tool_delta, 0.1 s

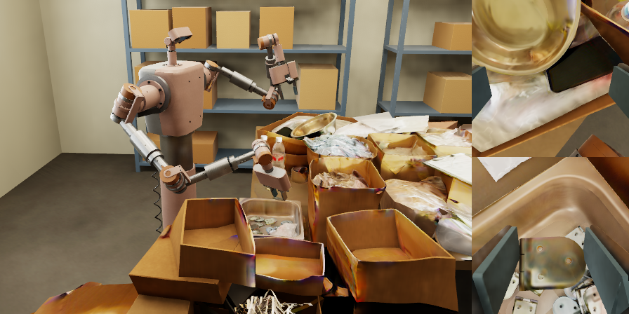R 181 746 1579, 33 87 36, 74 0 -67, 41. L 275 448 2166, 27 96 -8, -87 21 -44, 78. Camera 868, 0 34 94, 100 0 0

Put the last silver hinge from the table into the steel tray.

R487500522500500500459 L500500500
